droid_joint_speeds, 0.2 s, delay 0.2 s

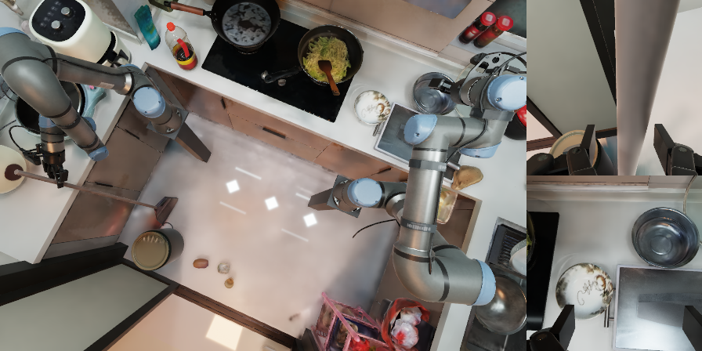R joints -71 -53 -111 -76 81 15, 376 -546 1246, 51 1 -86, 1 -100 0, 88. L joints 62 -117 -136 37 116 -5, -485 765 912, -84 -5 -54, 7 98 -21, 52. Camera -243 -147 2030, 14 6 -99, 40 -92 0

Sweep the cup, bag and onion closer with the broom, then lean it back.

[0.00, 0.00, 0.00, 0.00, 0.00, 0.00, 0.00, 0.00, -0.02, 0.00, 0.04, 0.01, 0.00, 0.88]
